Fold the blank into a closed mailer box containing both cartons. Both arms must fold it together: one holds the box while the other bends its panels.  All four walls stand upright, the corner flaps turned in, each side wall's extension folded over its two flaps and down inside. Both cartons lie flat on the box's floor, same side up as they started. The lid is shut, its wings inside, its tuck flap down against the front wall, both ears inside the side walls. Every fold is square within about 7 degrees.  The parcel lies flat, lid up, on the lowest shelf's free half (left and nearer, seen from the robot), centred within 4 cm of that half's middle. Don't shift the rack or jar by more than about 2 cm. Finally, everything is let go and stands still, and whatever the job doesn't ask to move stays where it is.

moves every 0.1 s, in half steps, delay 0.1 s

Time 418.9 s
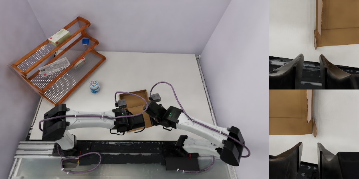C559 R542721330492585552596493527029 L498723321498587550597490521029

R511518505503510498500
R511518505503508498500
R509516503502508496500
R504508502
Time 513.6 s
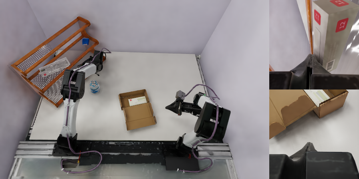C559 R559722349409529529531500595000 L414728431430545555537589474000

L496510479493498504500
L496508479493498504500
L496508479493498504500
L495508482493496504500
L491508487493496504500
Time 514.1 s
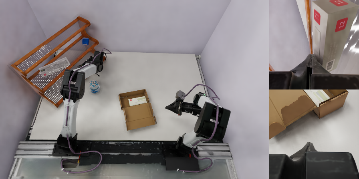C559 R559722349409529529531500595000 L415728430430545555537589473000

L491508489495496503500
L491508489495496503500
L492508491495496503500
L492508491
L491508494
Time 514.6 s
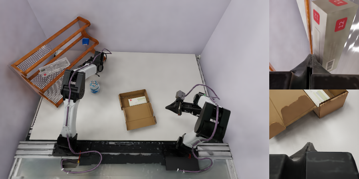C559 R559722349409529529531500595000 L415728429429545554536589473000

L492508496
L493506497
L494506499
L494506499
L496506501
L496506501
L498506501
L498506501
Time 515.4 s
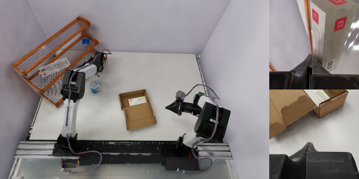C559 R559722349409529529531500595000 L415728428428545553535589472000

L498506501
L498506501
L498506501
L498506501
L498506501
L507506496
L513506491
L520506487
L525506483
L531508482
L536506481
